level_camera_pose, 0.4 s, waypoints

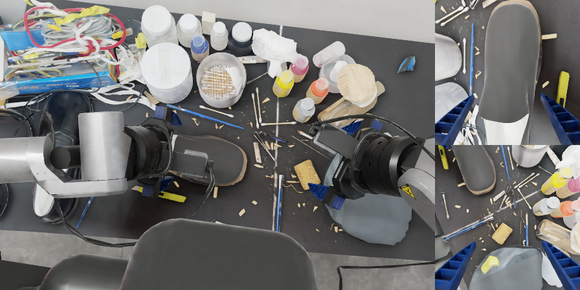R 200 967 141, -36 91 19, 48 0 88, 102. L -90 1045 172, 29 94 17, -16 23 -96, 102. Camera 1099, 0 98 17, 100 0 0
R550742285464591519548500588102 L477761293529594517484523404102

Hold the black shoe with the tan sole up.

R550742285464591520548500588062 L477761293529594517484523404062
